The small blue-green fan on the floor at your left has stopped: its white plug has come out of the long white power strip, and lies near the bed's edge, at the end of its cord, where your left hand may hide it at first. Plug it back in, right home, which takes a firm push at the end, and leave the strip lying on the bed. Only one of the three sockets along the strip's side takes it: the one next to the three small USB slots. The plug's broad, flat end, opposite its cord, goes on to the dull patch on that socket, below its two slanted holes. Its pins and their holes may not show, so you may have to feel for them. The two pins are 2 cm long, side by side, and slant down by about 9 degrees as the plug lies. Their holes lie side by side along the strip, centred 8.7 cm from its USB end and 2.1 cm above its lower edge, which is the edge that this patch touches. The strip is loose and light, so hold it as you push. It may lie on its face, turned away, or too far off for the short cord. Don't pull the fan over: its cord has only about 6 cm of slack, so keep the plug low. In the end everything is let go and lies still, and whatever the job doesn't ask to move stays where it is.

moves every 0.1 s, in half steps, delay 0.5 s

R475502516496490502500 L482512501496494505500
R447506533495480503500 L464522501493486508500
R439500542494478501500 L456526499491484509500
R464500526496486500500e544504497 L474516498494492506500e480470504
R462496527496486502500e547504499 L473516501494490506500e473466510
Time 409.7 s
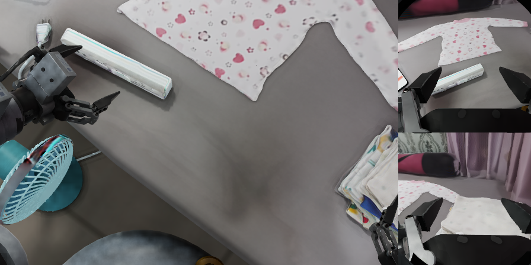C579 R588741269541527587590502457099e516716125 L460741325563559551563500422099e378696202

R448504535494480501500 L462526498491488509500
R437500543494476501500 L459528495489486508500
R464500526496486500500 L474516498494490506500
R464500526496486500500 L473516501494490506500e477470512
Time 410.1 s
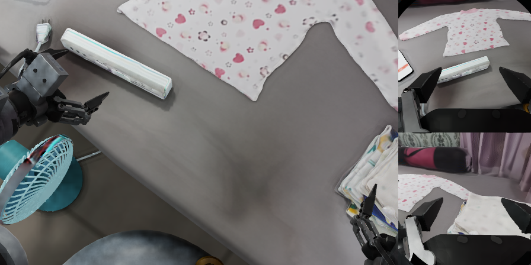C579 R579742275529531590595502468099e521717125 L454745325555564553569500428099e378695201

R446504534493480499500 L463524499490486507500e469464519
R439502542493478499500 L456532494489486508500
R464500526496486500500 L475520496493492504500
R464500526496486500500e541510521 L472518499493490504500e480476518
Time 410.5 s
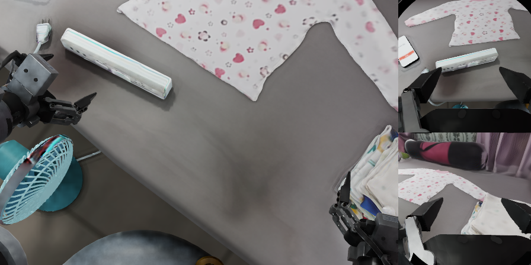C579 R569743281518536592598502480099e530719127 L447749325547570554575500434099e375691202

R447506533493480499500e552514533 L462524500489486506500e474472523
R438504541493476499500 L455530497487486509500
R463504525496486500500 L470518500492492507500
R466502525496486497500 L471516502494492506500
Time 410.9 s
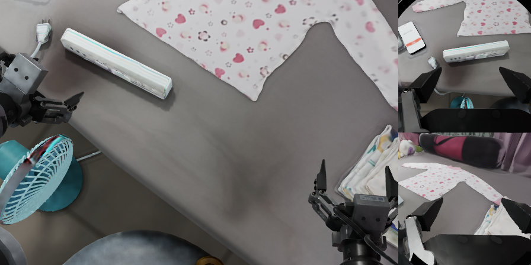C579 R559743288506540592600502493099e537722132 L440753325540575553581500441099e371687205

R449508532492480498500 L462524500489486506500e470462532
R440504540493476499500 L453530498488484507500e468458538
R440506540494476497500e574504560 L470516498494492506500
R440510540494476497500e638474569 L488506500
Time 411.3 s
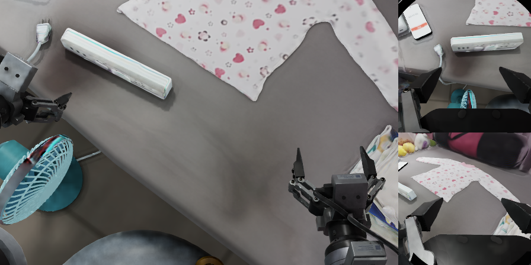C579 R550744294494544590600502505099e545725140 L433758325532580551585499448099e368683209

R442512536491476496500 Le481464524
R445514532492476493500 Le475452534
R439514533492474493500 L495502496
R442516532493476495500e576462593 L496502497
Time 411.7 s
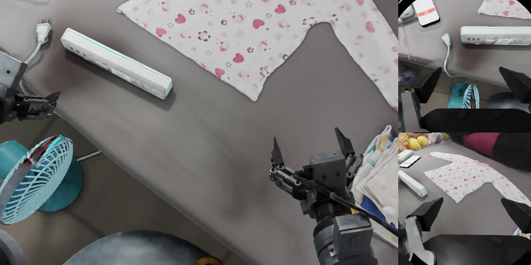C579 R538746301481549585598502521099e556726150 L426762325524584548590499456099e363678214

R449516532493476492500 Le481456533
R442518532493476495500 Le475442546
R444512531494478494500 L496502497
R445516528494476494500e526468590
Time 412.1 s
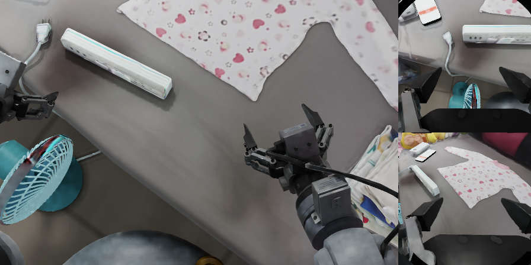C579 R524748308467554578593503537099e578720166 L426762325524584548590500456099e360672218

R440518528493474495500 Le484448541
R449518528494478494500 Le480438552
R450520525494476494500e508464587
R444522523494474494500e509454595
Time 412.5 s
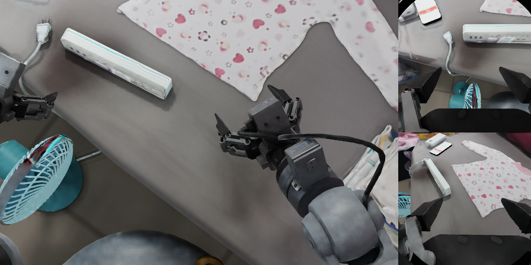C579 R513750314457558569585502552099e588714185 L426762325524584548590500456099e358667222

R454518525496478493500 Le491462534
R451522522496478493500 Le490456540
R450522525496476493500
R453518523496478493500e487452585
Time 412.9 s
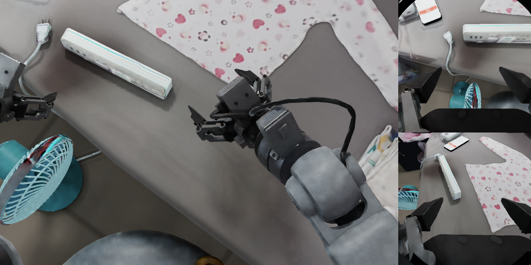C579 R500754319447563557574503567099e590709202 L426762325524584548590500456099e357661227

R477512517497490495500e499452557
R485512515499492494500 Le496476523
R479512511498488496500 Le495478521
R474506512499488498500
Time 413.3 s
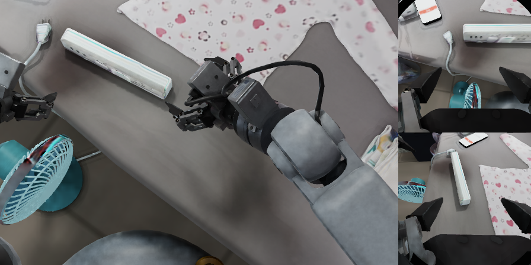C579 R489757323440566545561502579099e589702218 L426762325524584548590500456099e356658230

R486508512500492496500e493466538
R487506509500494496500e496462534
R491506509501494497500
R492506507
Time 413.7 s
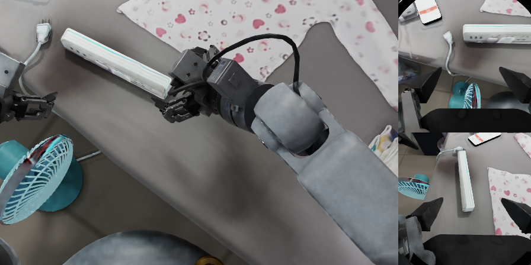C579 R483759326438569538553502584099e587695229 L426762325524584548590500456099e355656232

R494506506499496498500
R489502506e494472526
R489500506501496497500e494468526
R497504504500496496500
